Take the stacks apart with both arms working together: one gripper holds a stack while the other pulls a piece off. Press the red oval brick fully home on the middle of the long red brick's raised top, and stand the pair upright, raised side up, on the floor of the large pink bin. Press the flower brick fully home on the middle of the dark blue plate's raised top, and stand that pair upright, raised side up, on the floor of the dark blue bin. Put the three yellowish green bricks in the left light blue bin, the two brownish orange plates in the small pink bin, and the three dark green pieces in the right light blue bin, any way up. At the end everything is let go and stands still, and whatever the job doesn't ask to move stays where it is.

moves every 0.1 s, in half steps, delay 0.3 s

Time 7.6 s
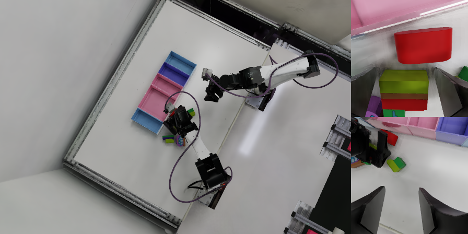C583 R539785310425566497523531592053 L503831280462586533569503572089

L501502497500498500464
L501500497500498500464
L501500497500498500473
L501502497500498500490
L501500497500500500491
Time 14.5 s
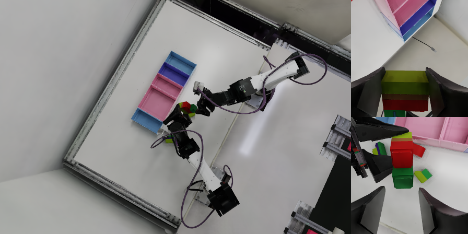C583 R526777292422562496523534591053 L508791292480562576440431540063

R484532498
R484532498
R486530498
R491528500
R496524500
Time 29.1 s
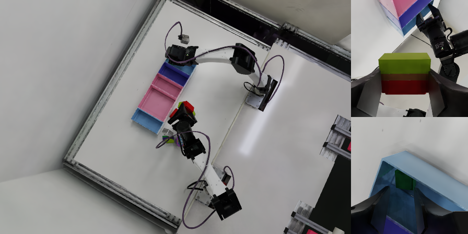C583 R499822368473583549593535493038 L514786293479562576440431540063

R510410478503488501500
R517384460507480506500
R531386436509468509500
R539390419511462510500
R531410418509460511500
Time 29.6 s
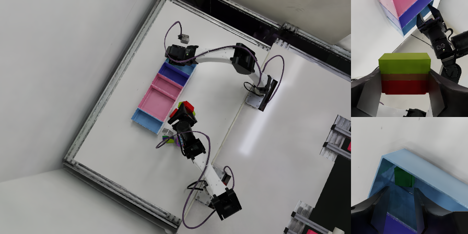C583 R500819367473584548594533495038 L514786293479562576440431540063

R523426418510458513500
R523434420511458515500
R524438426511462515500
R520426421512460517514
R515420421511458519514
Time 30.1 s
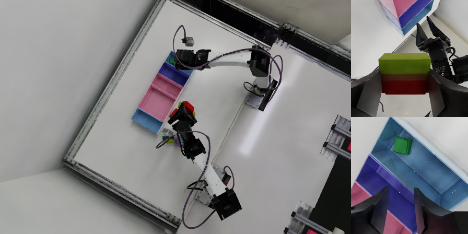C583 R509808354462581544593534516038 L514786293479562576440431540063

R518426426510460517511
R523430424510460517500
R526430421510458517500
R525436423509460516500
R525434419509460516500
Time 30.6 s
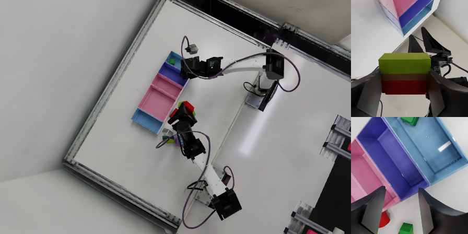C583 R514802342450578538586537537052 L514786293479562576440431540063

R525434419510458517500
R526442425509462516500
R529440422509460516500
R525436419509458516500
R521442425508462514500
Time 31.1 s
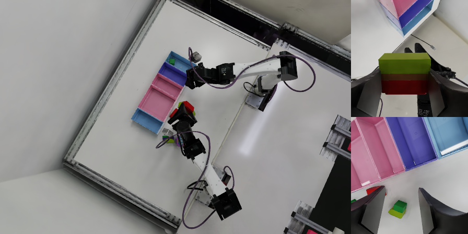C583 R521795328439574529573538557052 L514786293479562576440431540063

R520442421508460514500
R519444419508458514500
R517450429508462512500
R506448430508462512500
R496448436508466512500
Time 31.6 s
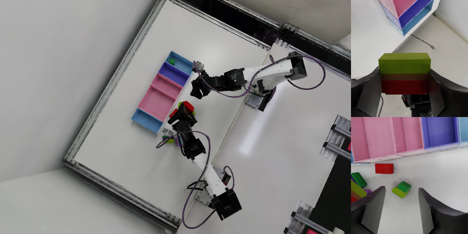C583 R525787313429569516553538576052 L514786293479562576440431540063

R488446439506468513500
R483442442504472514500
R483450457500480511500
R483458462501482508500
R485462465501484508500
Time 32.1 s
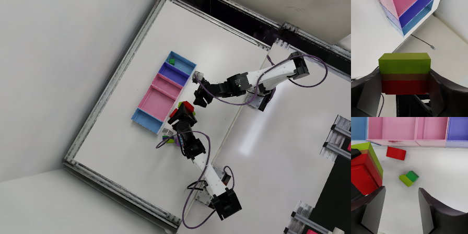C583 R526783303425566504536535586052 L514786293479562576440431540063

R486462464501484508500
R488462464500484509500
R489462465500484509500
R487460466500486509500
R487458466500486509500
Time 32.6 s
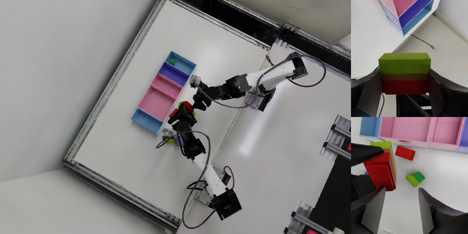C583 R524781299424565500529534589052 L514786293479562576440431540063

R489462470500488509500
R492466477499490507500
R495470483499492507500
R495470483497494508500
R495468483497496508500
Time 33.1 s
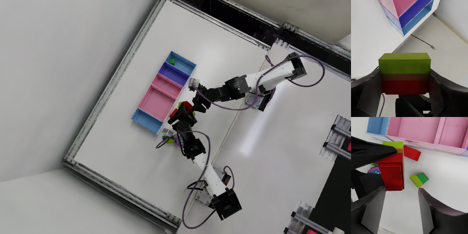C583 R523780296424565497524533591052 L514786293479562576440431540063

R495468485497496508500
R494470485497496508500
R496478491498498505500
R498490496
R501494497
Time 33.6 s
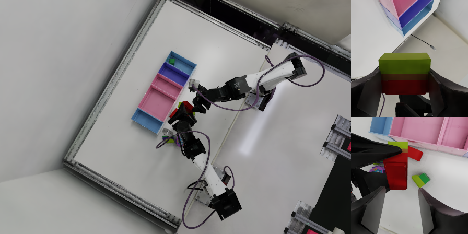C583 R523778295423564495522534591052 L514786293479562576440431540063

R502498499
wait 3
R495502502
R490506502499504498500
R483512501
R477518502498506496500
R479522503499506494500
R479522503498506496500
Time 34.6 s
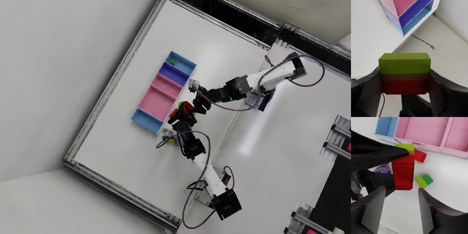C583 R522776294422562494521535591052 L514786293479562576440431540063

R479518503499506498500
R479516503497506499500
R479514503497506499500
R476514504496506502500
R476510504496506502500
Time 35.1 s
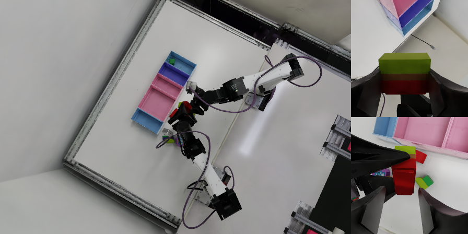C583 R520779293424564494522534592052 L514786293479562576440431540063

R476508504497506503500
R478508505496506502500
R483506505496506502500
R484502507496506502500
R485502506496506502500
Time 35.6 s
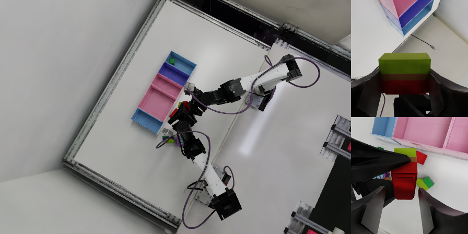C583 R519781292424565495522533592052 L514786293479562576440431540063

R485502506496506502500
R488504508
R492504506
R495500502
hold
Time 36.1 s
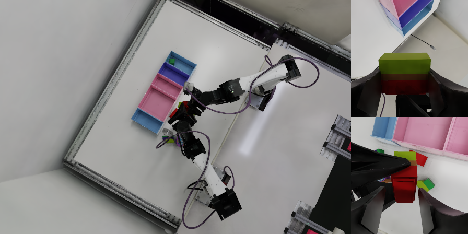C583 R517781293424565495523534591052 L514786293479562576440431540063

hold
hold
hold
R502500499500498500468
R502500499500498500468
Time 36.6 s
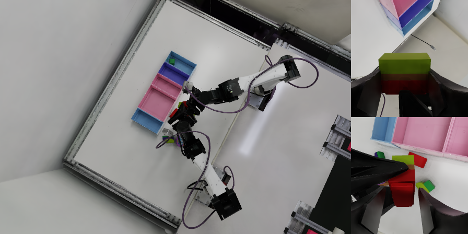C583 R516781293424564496524535590052 L514786293479562576440431540063

R502500499500498500477
R502500495500498500490
R502500495498498501490
R501500497500498500490
hold
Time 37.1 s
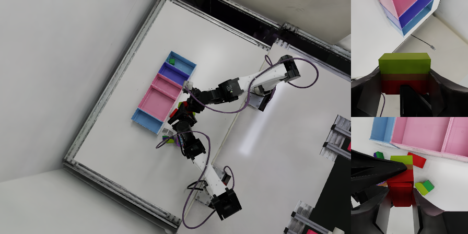C583 R516781294424565496525534591031 L514786293479562576440431540063

hold
hold
hold
L500500500500500500517
L500500500500500500517
L500500500500500500515
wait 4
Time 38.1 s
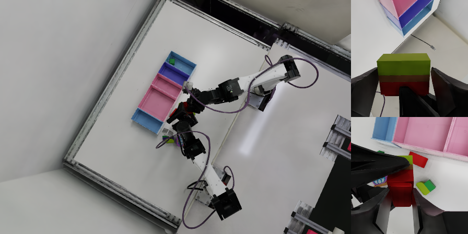C583 R516781293424564495524535590031 L514786293479562576440431540079

L498502501505506498500
L496504502512514492500
L496508506520526487500
L495514509525536482500
L503514512525540482500
L514508511528542483500
L522494510523534492500
L523490507518526496500
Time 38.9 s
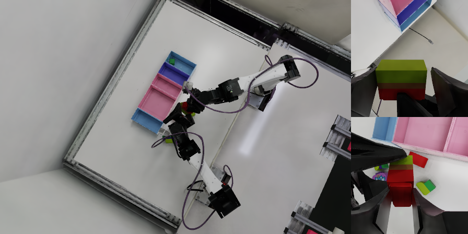C583 R516781293424564495524535590031 L510788293488557581437432538079

L519490504512516501500
L514494502507512501500
L512500501503510503500
L511504500503508501500
L509504500503506501500
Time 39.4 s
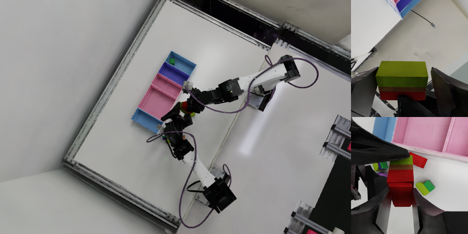C583 R516781293424564496524535590031 L511788294501549587438432539079

L504506500
L503504501
hold
hold
hold
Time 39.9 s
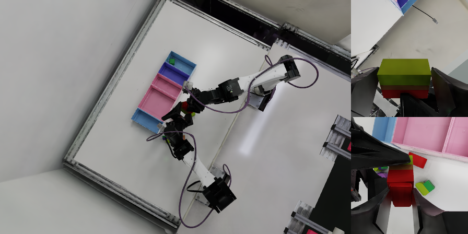C583 R516781293424564496524535591031 L512788294504548588439431540079

L496500495496498502500
L494498492495498502500
L495498494495498502500
L495498494
L494494496
L492492497
L492490497
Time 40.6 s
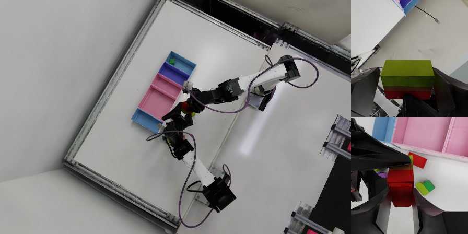C583 R516781293424564496524535591031 L513789294505549587440432542079

L492490497
L493490499
L492486501
L493484503
L495484502
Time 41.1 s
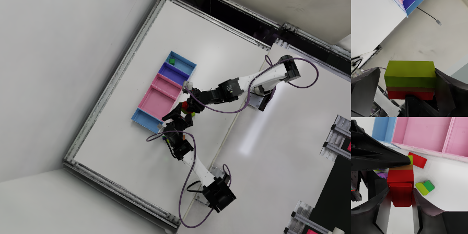C583 R516781293424564496524535591031 L513790293505550586440433543079

L495486504
L497490503
L499496503
hold
hold
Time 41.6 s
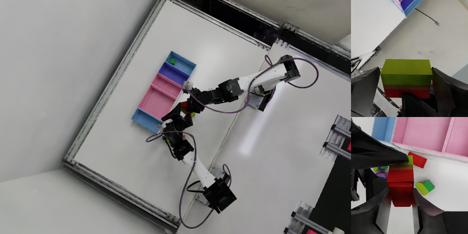C583 R516781293424564496524535591031 L512789293503551586440432542079

hold
L501500502500500500473
L501500502500500500473
L500500500500500500480
L500500500500500500490
L500500500500500500490
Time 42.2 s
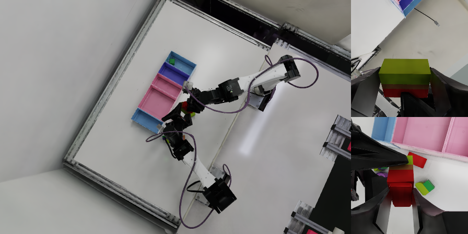C583 R516781293424564496524535591031 L512788293503550586440432542063

L501500502500500500490
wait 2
R511494500
R517486499
R527480501
R535472504
R543468503
R545466504 L497504497
R554476502498502495490 L491512495
R561488504496506486490 L486516493496494500490
R562526507494512472490 L496514495
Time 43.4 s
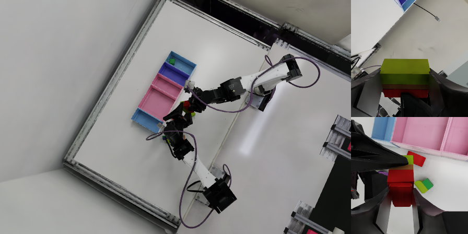C583 R519779294423564496524534591031 L514786294507548588441431542063

R560562513493518459490 L510512498
R557586516491524449490 L515510500498504495490
R557600514489526446490 L514510498498504495490
R543582507491520456490 L512510497498504495490
R543582509489520455490 L510510498
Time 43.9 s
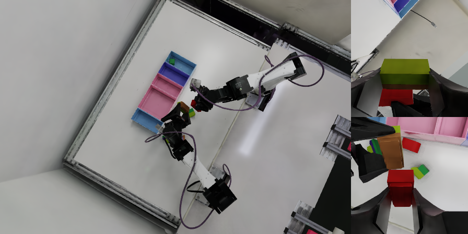C583 R527779295430571498530533589031 L510787293500549587441430540063

R548582509488522453490 L510508498
R541568508489518461490 L508508499
R547580508491520456490 L508506499
R552584508490520452490 L506502499
R544570506491518460490
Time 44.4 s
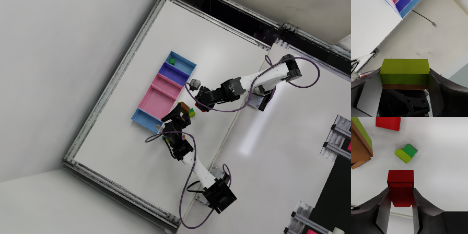C583 R535794298451587502549525583031 L510788293502550586440431541063

R551582510490520454490
R557584510489522450490
R548566505490518458490
R554576509490520454490
R557574505490520454490
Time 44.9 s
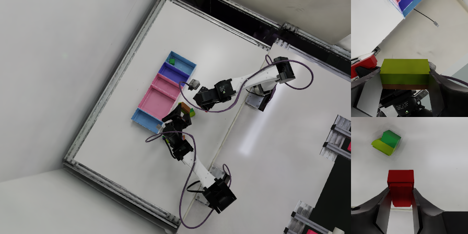C583 R539804299467594503559518579031 L511788293503550586440432542063

R553564505492520458490
R550566504494518461490
R545556502494516468490
R540550502494514472490
R534546502493512475490
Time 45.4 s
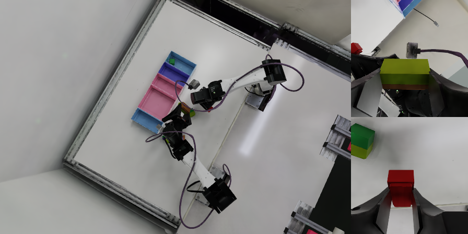C583 R544815301487599502568508573031 L511788293503550586440432542063

R527536501496510480490
R522532499495508485490
R519528498497508488490
R519530498497508488490
R519532498497508488490
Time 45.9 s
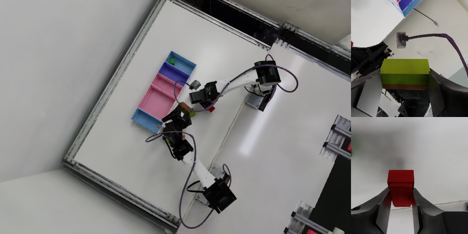C583 R548823301497600501572501570031 L511788293503550586440432542063

R519532498497508488490
R519530498497508488490
R517522499497506488490
R517518499497506488490
R517514499497506488490
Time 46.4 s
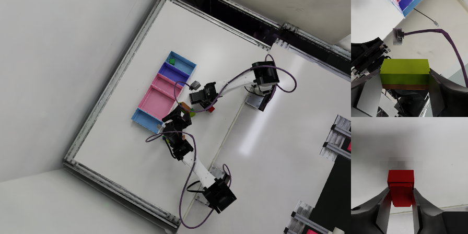C583 R548826301498600501572501569031 L511788293503550586440432542063

R517512499498506490490
R519512498498506490490
R520512500497506488490
R520510500498506490490
R515508500499506492490
R512502501499504494490
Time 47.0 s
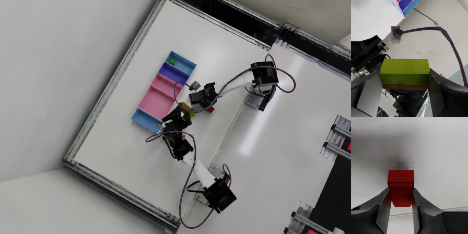C583 R549827301498600500572501569031 L511788293503550586440432542063

R506500499
R504498500
hold
hold
hold
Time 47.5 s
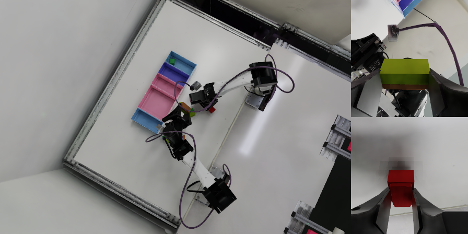C583 R550828301501600499574500567031 L511788293503550586440432542063

hold
hold
R496498500
R496498500
R496498500
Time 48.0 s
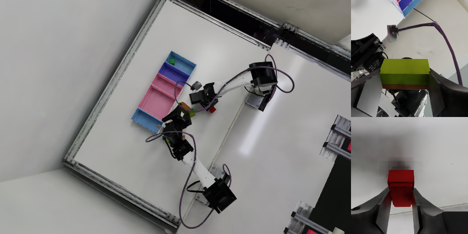C583 R551828301502600499574499567031 L511788293503550586440432542063

R496504500
R496510500
R496518500
R496522500
R498520501
R498516501
R501512502501498502523
R501510502501498502523
R503510501501500502519
R503510501
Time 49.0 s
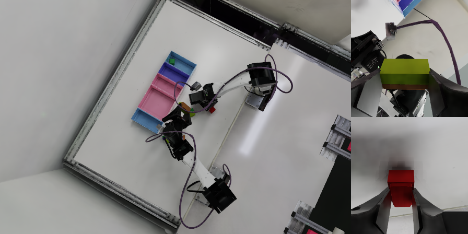C583 R550830301503600499574498567032 L511788293503550586440432542063

R503508501
hold
hold
hold
hold
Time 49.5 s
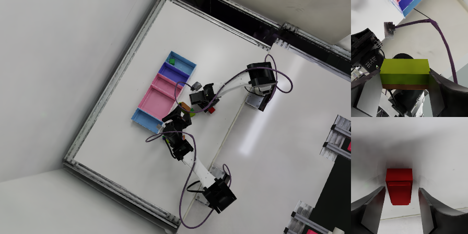C583 R551831301502600499574499567052 L511788293503550586440432542063

R501472502
R501444502
R502410504502494510500
R497376503503490523500
R493360503504484540500
R492360506508480547500
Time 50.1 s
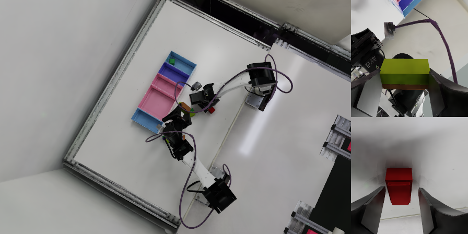C583 R551830301504600499574498567052 L511788293503550586440432542063

R483378501510476548500
R480394500511476545500
R469408499513476544500
R455406498513476549500
R438400493512476556500
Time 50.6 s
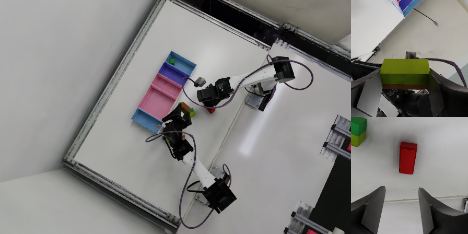C583 R550809302481598500568513572052 L511788293503550586440432542063

R422392487512474561500
R409390482511474563500
R398388477510474566500
R397396476508478562500
R402404476507480556500
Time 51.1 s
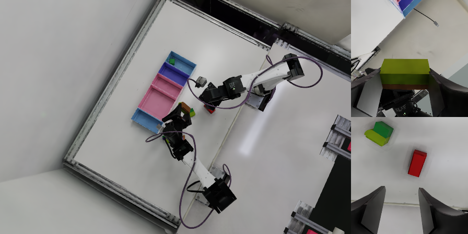C583 R543797301457590503553523582052 L511788293503550586440432542063

R409408477506484552500
R419418479505486546500
R428430482504488538500
R435440483504490533500
R442444482502490530500
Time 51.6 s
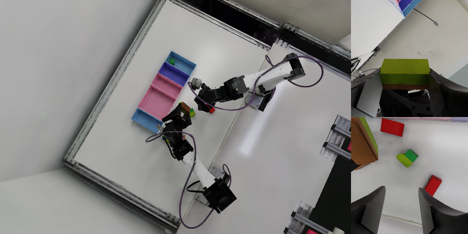C583 R531788298437578500538530588052 L511788293503550586440432542063

R447448484501492528500
R451446484501492526500
R451446484501494526500
R451446484501494526500
R456448485502494523500
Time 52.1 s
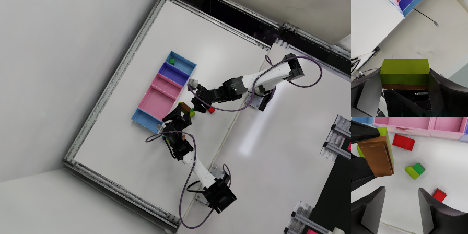C583 R525785297431572499532532589052 L511788293503550586440432542063

R463450486501494522500
R468452488500496520500
R471454489499496518500
R474454490499496518500
R474456490499496518500
